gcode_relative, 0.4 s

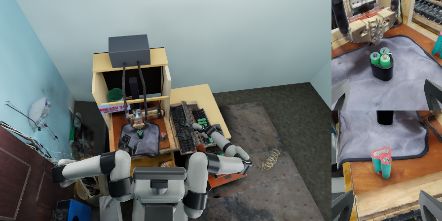R 433 -103 114, 5 82 -56, 100 -6 1, 71. L 360 184 118, 83 -42 -37, -46 -89 -1, 80. Camera -193 -10 1291, 56 -1 -83, 1 -100 2

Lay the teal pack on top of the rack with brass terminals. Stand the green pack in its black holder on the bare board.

T1 G91 G1 X-1.7 Y9.5 Z-10.0 A-0.5 B-0.1 C-0.6 S69.9
T2 G91 G1 X8.5 Y-3.0 Z-21.3 A-3.5 B-6.6 C7.2 S79.8
